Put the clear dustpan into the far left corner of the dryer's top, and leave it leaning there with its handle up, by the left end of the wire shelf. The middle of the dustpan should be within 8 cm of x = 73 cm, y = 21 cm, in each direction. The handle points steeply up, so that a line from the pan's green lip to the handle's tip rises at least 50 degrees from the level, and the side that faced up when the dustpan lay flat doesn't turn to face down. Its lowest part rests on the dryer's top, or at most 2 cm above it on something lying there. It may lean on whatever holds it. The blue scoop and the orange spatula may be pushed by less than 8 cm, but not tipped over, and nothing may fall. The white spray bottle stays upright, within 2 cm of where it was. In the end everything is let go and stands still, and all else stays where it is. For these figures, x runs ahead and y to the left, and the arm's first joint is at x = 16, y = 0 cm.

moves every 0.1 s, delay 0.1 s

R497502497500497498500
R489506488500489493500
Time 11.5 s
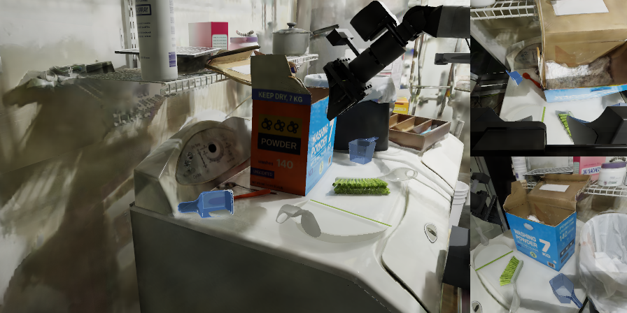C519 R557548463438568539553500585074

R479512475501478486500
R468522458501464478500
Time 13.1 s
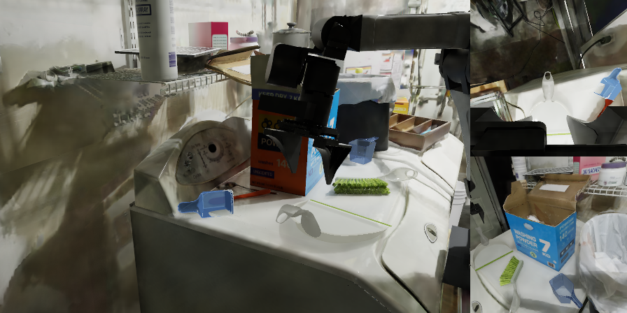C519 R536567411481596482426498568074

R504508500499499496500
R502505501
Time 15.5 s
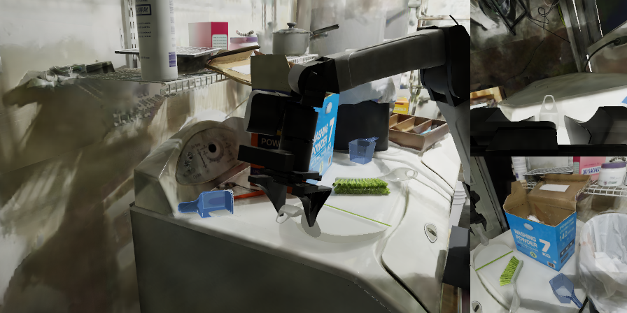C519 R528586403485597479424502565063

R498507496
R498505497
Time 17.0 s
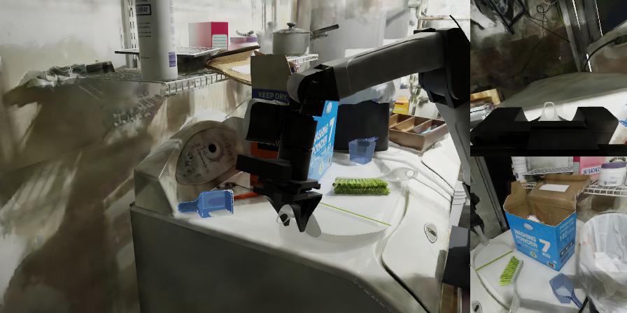C519 R528588402485597481425501566030

R500497501500500500472
R500497500500500500472
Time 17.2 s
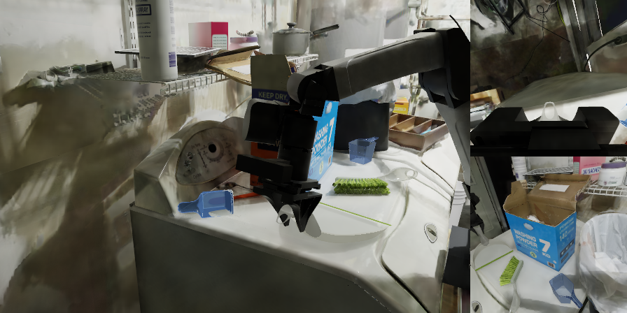C519 R528588402485597481425501566029

R500497500
R499491500498502501490
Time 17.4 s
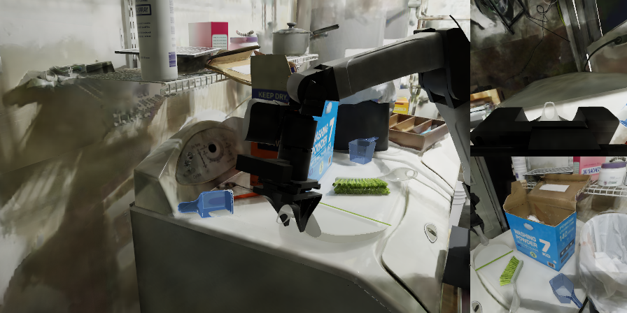C519 R528588402485597481425501566029

R499485501497504503490
R497474502494507506490
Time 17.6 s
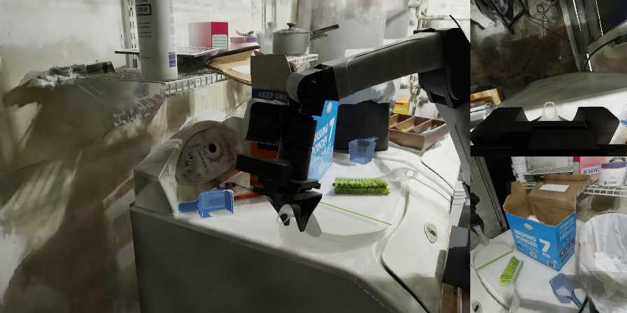C519 R528588402485597481425502566029

R496464503492510509490
R495449507490514513490
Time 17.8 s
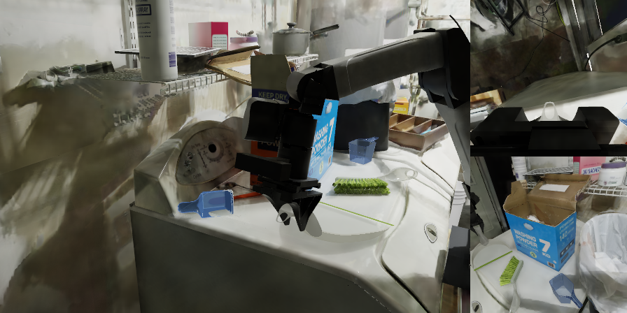C519 R528588401485597480427503568029

R494436510488517517490
R493430512487519520490
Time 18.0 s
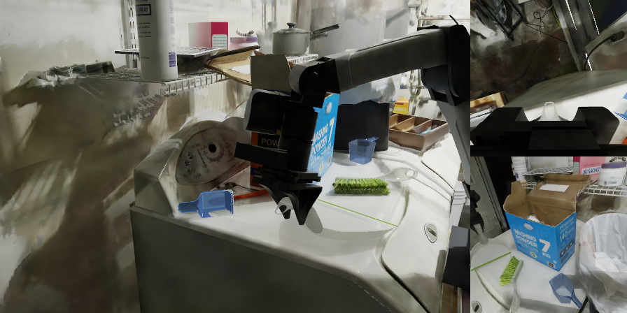C519 R528583403481596478432503573029

R492432512487519521490
R492438513488519521490
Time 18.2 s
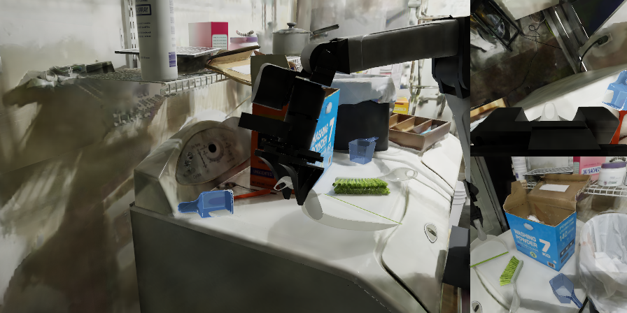C519 R527574406471592476439502579029

R493444513488518521490
R495449515489518520490
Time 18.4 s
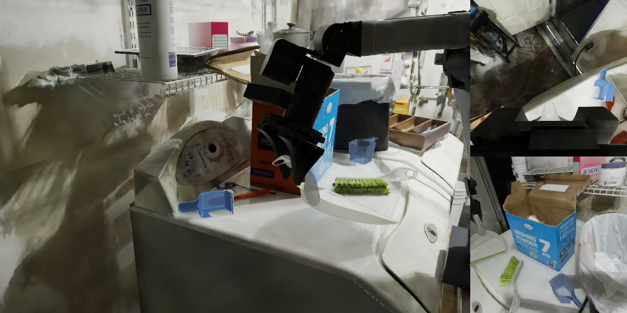C519 R526566408460588475447500585029

R496452516490518520490
R495454517491518521490
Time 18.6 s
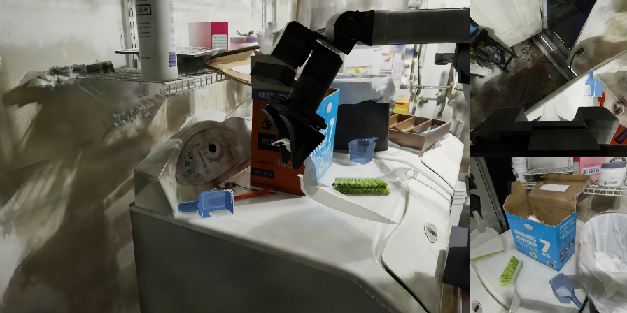C519 R525559411450583476456500590029

R493454517491518522490
R492455517493519523490
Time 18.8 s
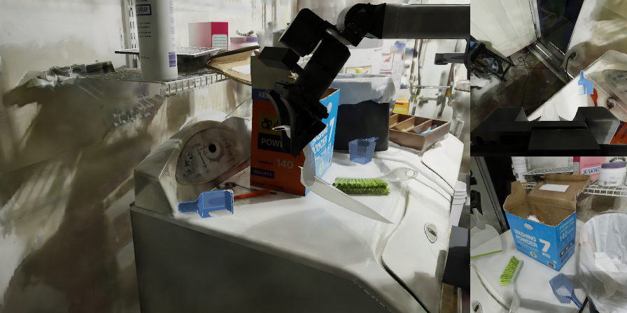C519 R525554414442578478464500593029

R490454518494519524490
R488455518496519524490
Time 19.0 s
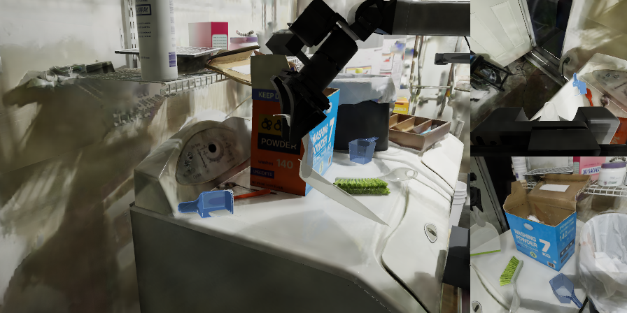C519 R524549416434572481473501596029

R487456519497520524490
R485457518498520525490
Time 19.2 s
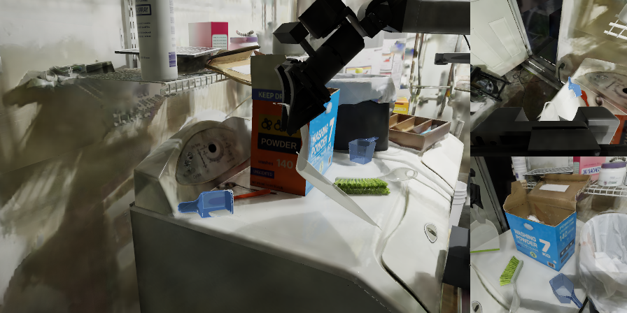C519 R523545418426566485481501598029

R484458517499521525490
R484458516500521526490
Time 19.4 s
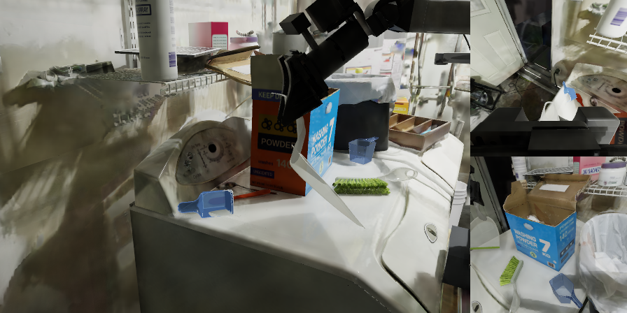C519 R521541420420559492490500600029

R483456515501521527490
R483456513502520527490
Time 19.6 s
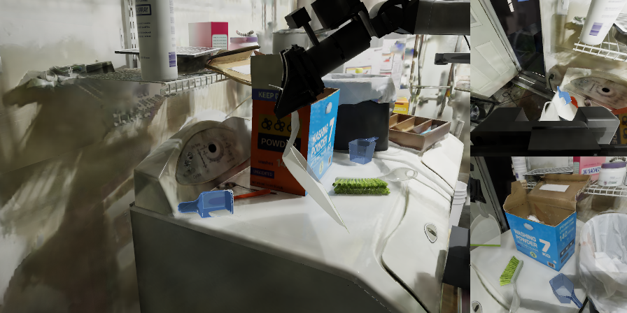C519 R519539424415552501501499600029

R483455512503520527490
R484456513504520528490
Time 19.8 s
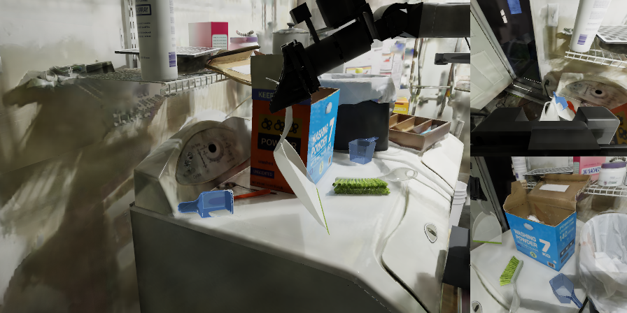C519 R516536425411544510510498599029

R485457515505521528490
R487457516506521528490
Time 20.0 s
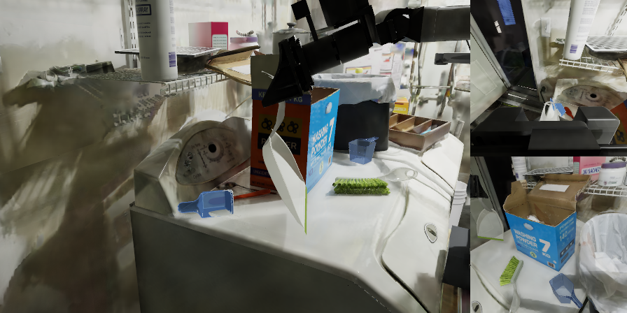C519 R513533426409536519519497598029

R487456517506521528490
R488458516506519526490
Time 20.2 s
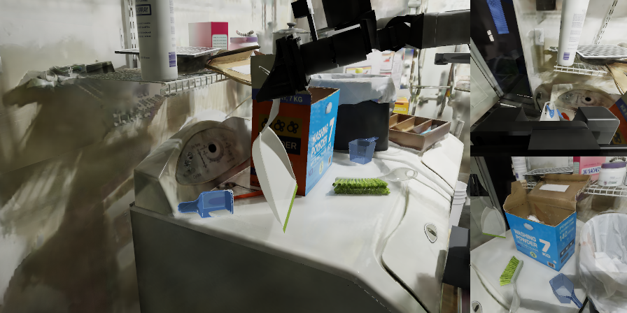C519 R510530428408526528528496596029

R489466515506517522490
R491475513505514518490
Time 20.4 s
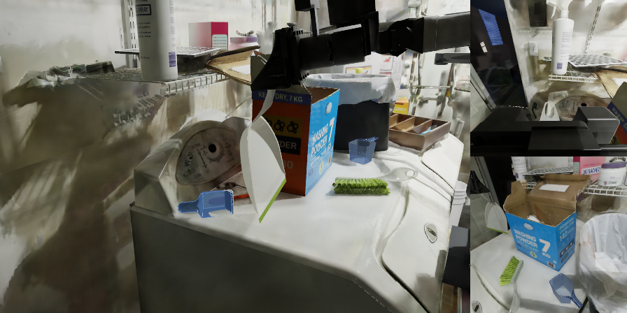C519 R508525429408515537537497593029

R493482511505512514490
R495484509505510512490
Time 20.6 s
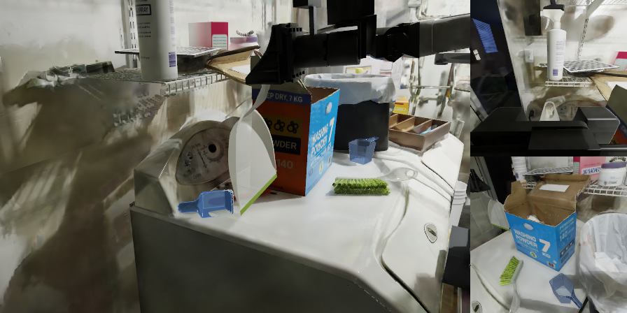C519 R506523431410508543543498590029

R496483508505509512490
R496483507505508511490
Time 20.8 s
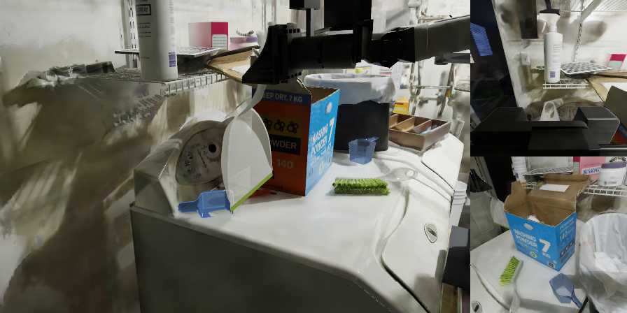C519 R505523432412504547547498588029

R498485505505506510490
R500487503504504508490
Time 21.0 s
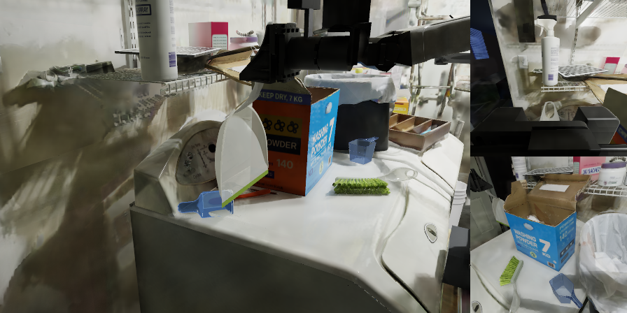C519 R503522433414501551551498586029

R502488501503502506490
R503489500502501505490
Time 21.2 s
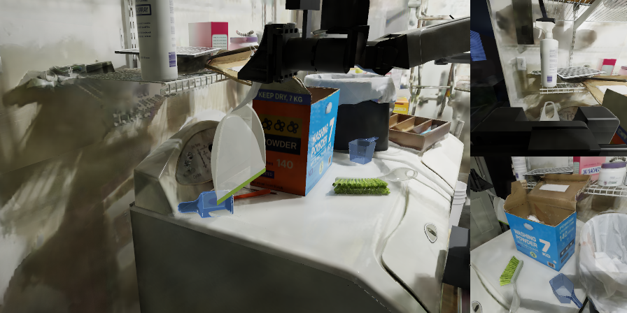C519 R503521434415498552552497585029

R502491499502501504490
R502492499501500504490
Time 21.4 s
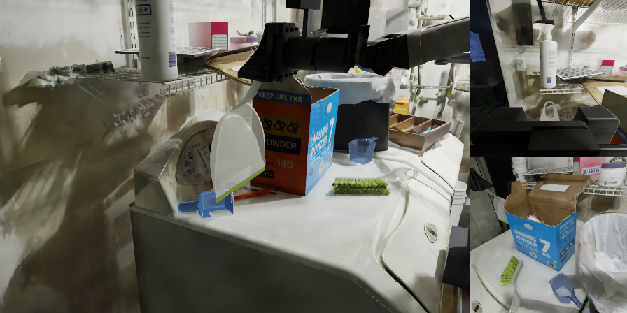C519 R503520434415497553553497585029

R502493499501500503490
R502495499
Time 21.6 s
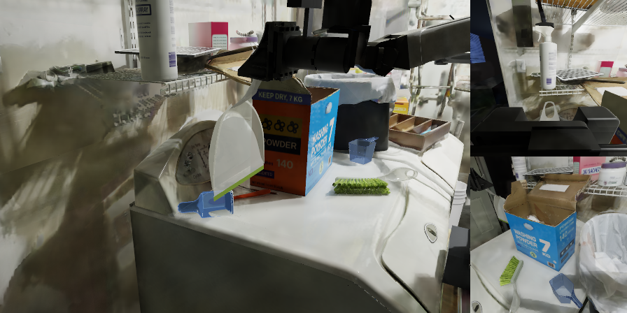C519 R503520434415496553553498585029

R502495499
R502496499
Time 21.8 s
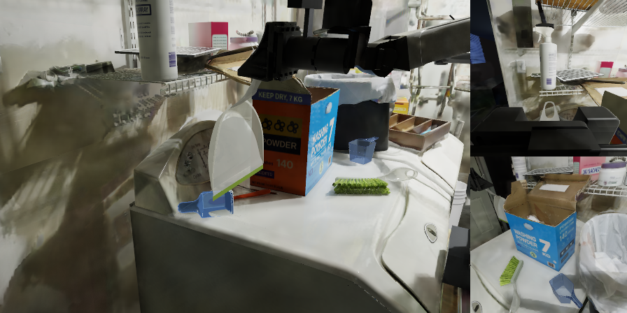C519 R503520434415495553553498585029

R502497500
R502497500
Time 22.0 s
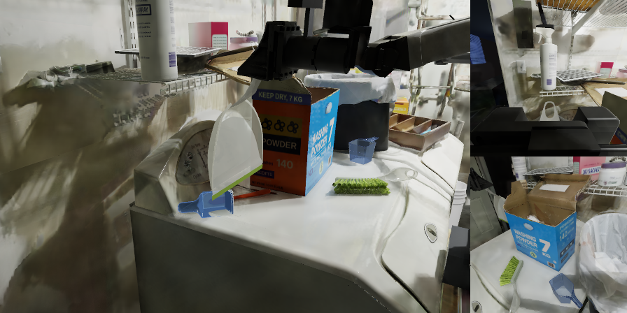C519 R503519434415495553553498585029

R502497501
R502497501
R502497501
R502497501
R502497501
R502498500
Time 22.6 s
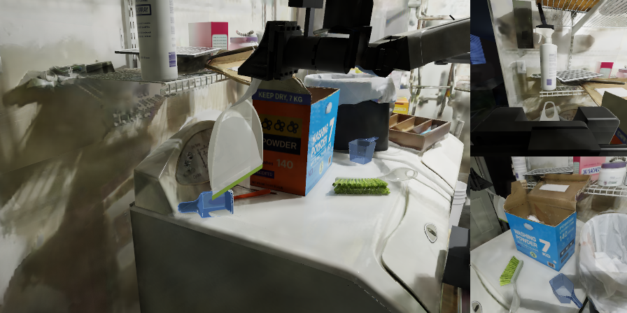C519 R503519434415494553553498585029

hold
hold
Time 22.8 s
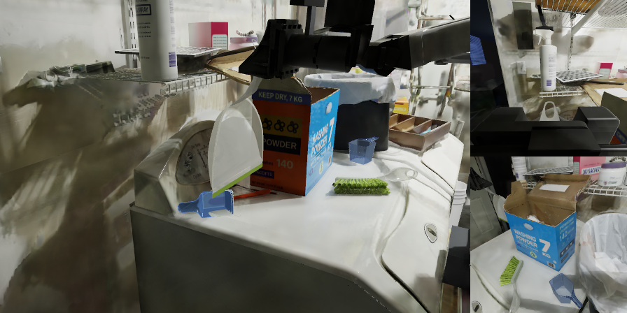C519 R504518434415494553553498585029

R499502500
R499502500
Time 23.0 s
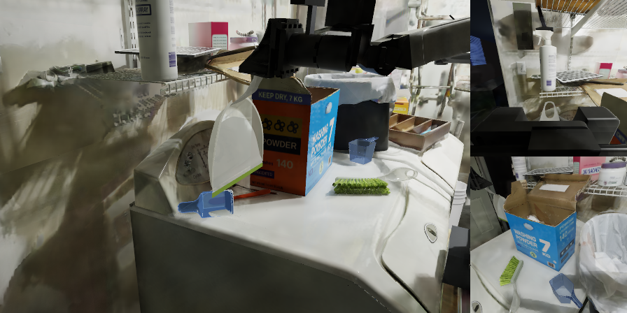C519 R504518434415494553553498585029

R499502500
R499502500
R499502500
R499502500
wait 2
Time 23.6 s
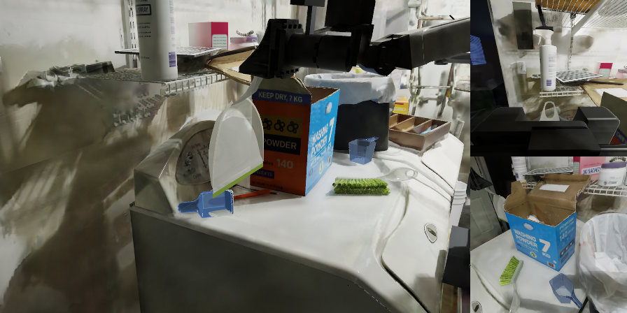C519 R504518434415494553553498585029

hold
R493502504
R487502508500500501490
R475504514
R465504520500500502490
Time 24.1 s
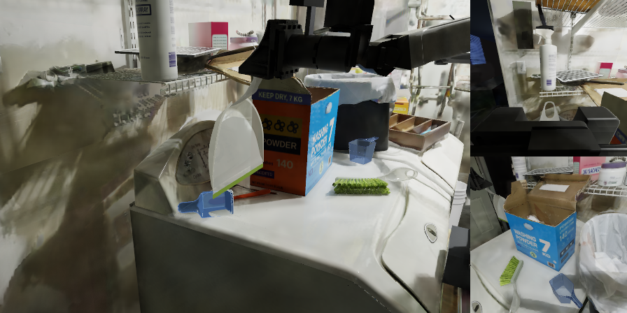C519 R503519434415494553553498585029

R458503525500499503490
R457500524500498504490
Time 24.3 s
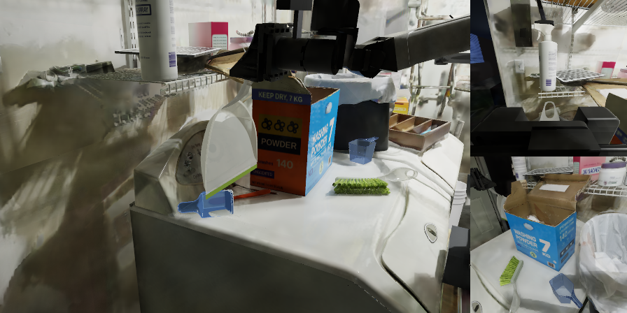C519 R498521438416495554554497584029

R465496517499497505490
R465494515499497505490
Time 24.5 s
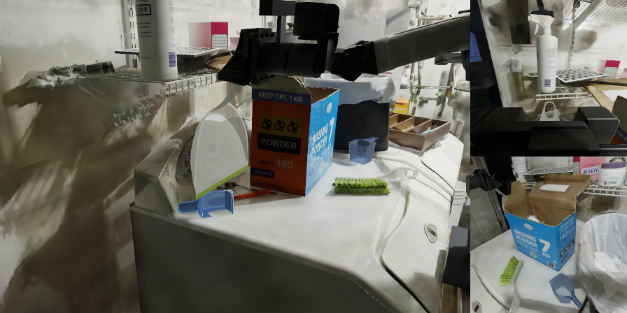C519 R492523442416496555555496584029

R464494516499497505490
R462501518499498504490
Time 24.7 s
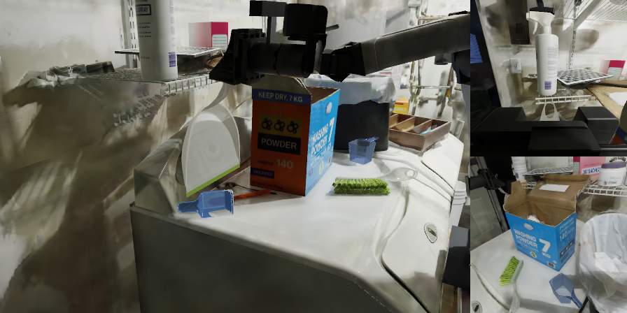C519 R487522444416494554554498584029

R464513520
R472526515
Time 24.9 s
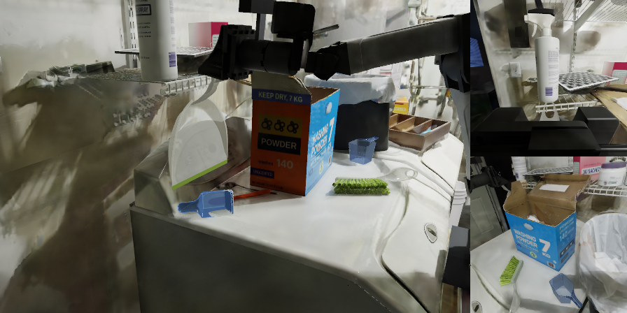C519 R482521447416492554554499584029

R478532510
R483531506498498500490
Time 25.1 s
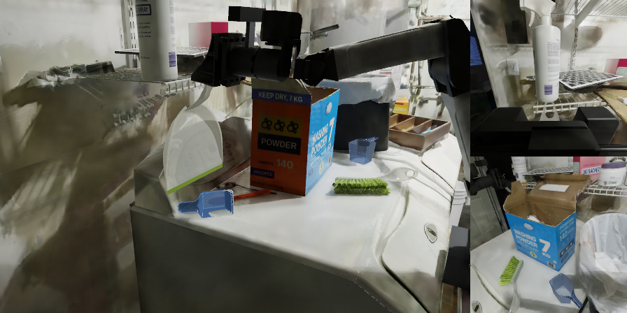C519 R478525450416494554555498584029

R486529505498498501490
R486530507496498497490
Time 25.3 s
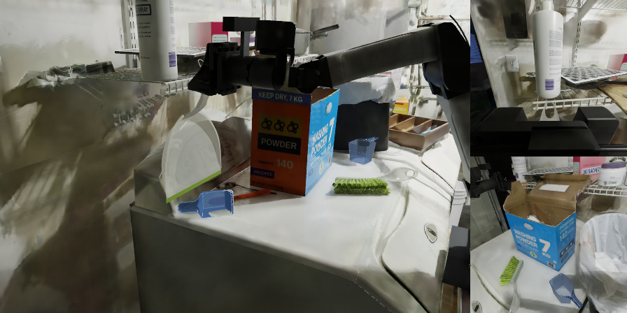C519 R476529450416495554554498584029

R486532509494499494490
R487529508494499493490
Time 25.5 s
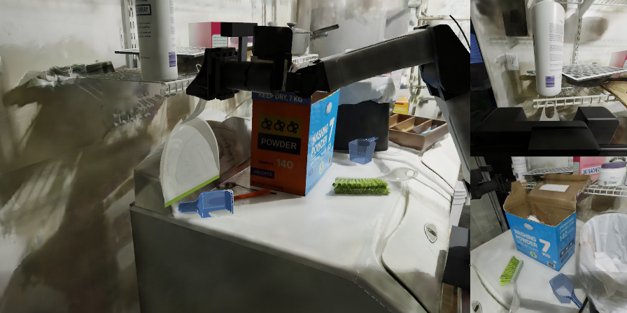C519 R475532451416497554554499584029

R487523508493499492490
R488517506493499492490
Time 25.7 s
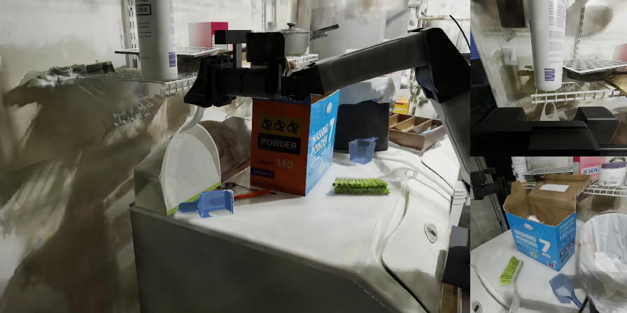C519 R474537452416502554554499584029

R488514506493499492490
R490516506494499492490
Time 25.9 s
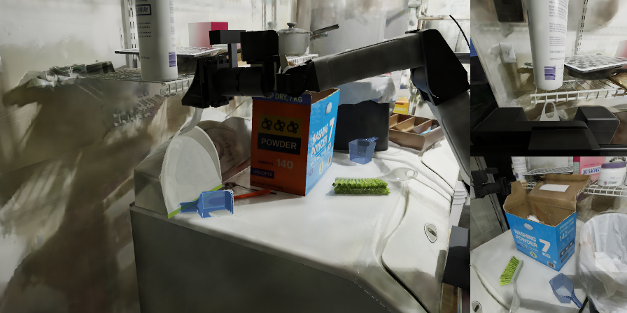C519 R472537452416506554554500584029

R493519505495499493490
R493523506495499492490
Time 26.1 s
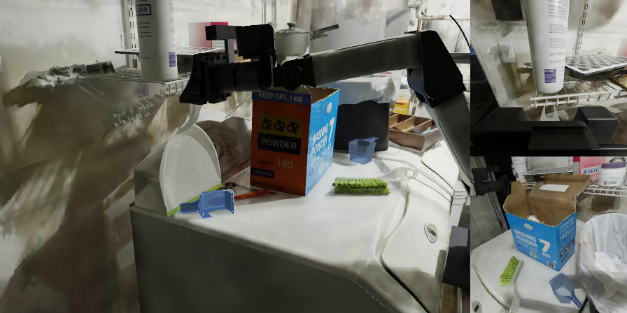C519 R471536453416509553554500584029

R492524506495499491490
R490521507495499491490
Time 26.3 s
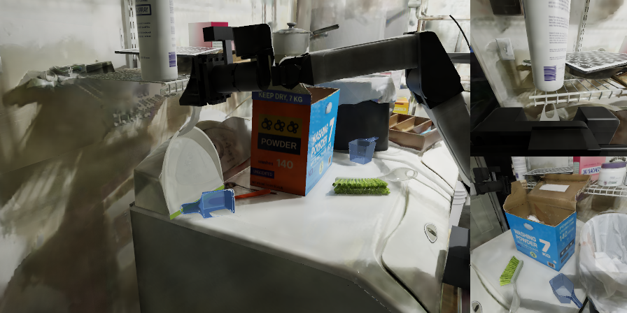C519 R471538453416513553554500584029

R492518506496499493490
R495516505496499495490
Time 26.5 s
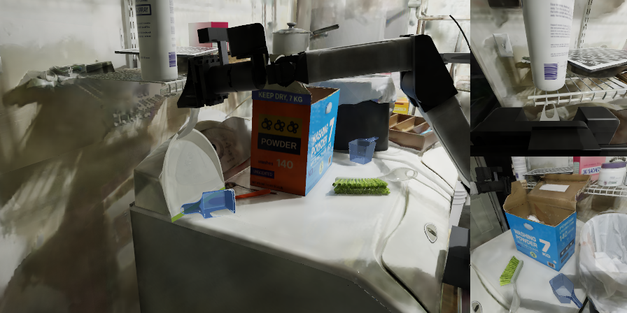C519 R470539454417516553553500585029

R497515503497499496490
R496514503498500497490
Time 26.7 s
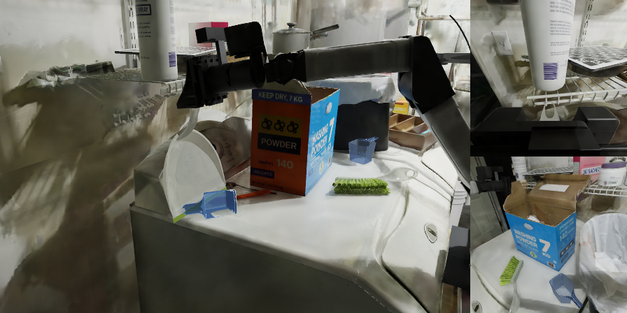C519 R470540454417518552553499585029

R495511503
R495509503
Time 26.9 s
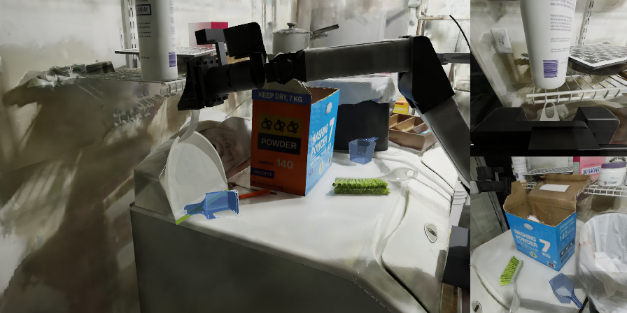C519 R470541454417520552553499585029

R496508503
R498506503
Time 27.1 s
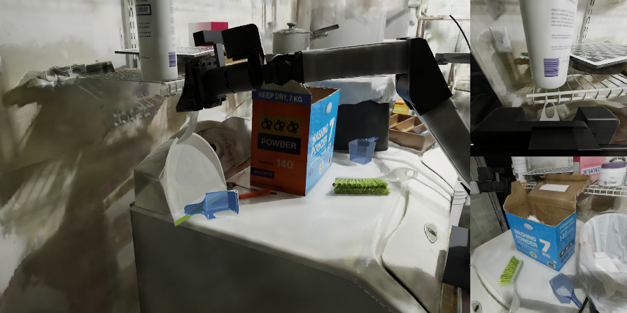C519 R469542454417520552553499585029

R499505502
R500504501
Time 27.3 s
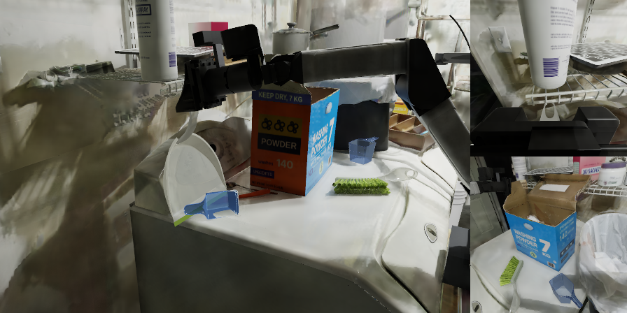C519 R469542455417520552553500585029

R500505500
R500504500
R500505500
R500504500
R500504500
R500504500
R500504500
R500504500
R500504500
R500504500
R500504500
R500504500
R500504500
R500504500
R500504500
R500504500
R500504500500500500540
R500504500500500500540
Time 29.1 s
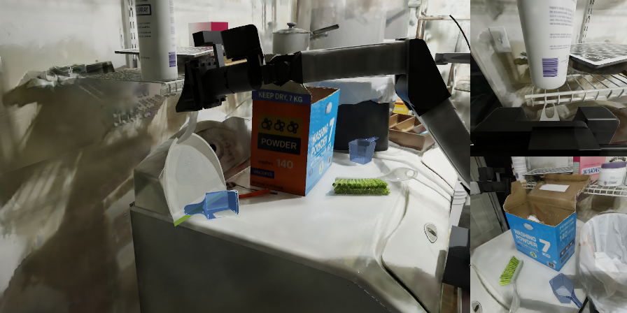C519 R469542455417520552553500585030

R500503500500500499540
R500495500500499501522
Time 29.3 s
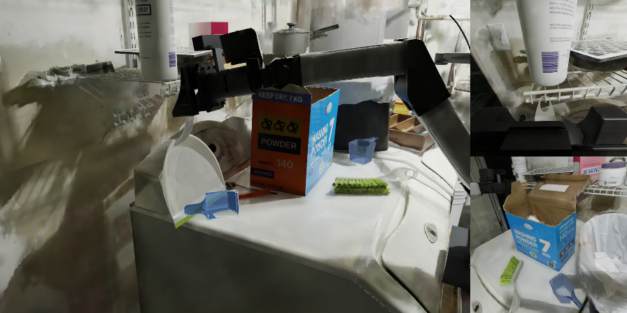C519 R469545455417522552553500585062

R501486500
R502481500501500503500
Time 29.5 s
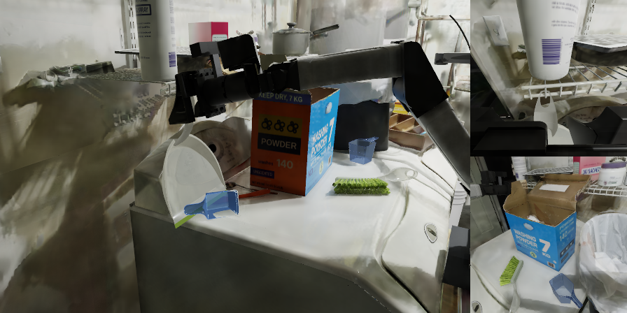C519 R468548455418523552553499585073

R502482499501500503500
R501482499501500503500
